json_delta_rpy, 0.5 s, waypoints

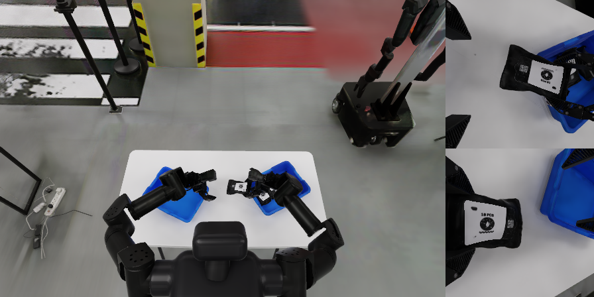R 504 -141 138, 21 57 -80, 97 -19 12, 68. L 488 26 159, 18 -54 -82, -98 -12 -14, 94. Camera -120 -17 1431, 57 0 -82, 1 -100 0

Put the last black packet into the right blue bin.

{"right": {"position": {"x": 2.2, "y": -74.0, "z": -10.9}, "rotation": {"roll": 2.5, "pitch": 1.5, "yaw": -18.7}, "grip": 0.27}, "left": {"position": {"x": -6.9, "y": 36.9, "z": 9.5}, "rotation": {"roll": 0.1, "pitch": 0.2, "yaw": 0.0}}}
